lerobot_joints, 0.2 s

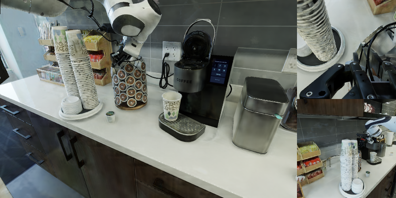R joints -8 28 -6 -77 48 94 73, 699 39 254, 5 72 -69, 100 -8 -1, 28. Camera 167 -546 460, 71 52 -47, 58 -81 -2
{"j1.pos": -7.6, "j2.pos": 27.8, "j3.pos": -6.2, "j4.pos": -76.7, "j5.pos": 48.3, "j6.pos": 93.9, "j7.pos": 72.7, "grip.pos": 32}

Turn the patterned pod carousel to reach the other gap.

{"j1.pos": -9.0, "j2.pos": 34.0, "j3.pos": -5.9, "j4.pos": -66.1, "j5.pos": 46.5, "j6.pos": 88.4, "j7.pos": 72.0, "grip.pos": 0}
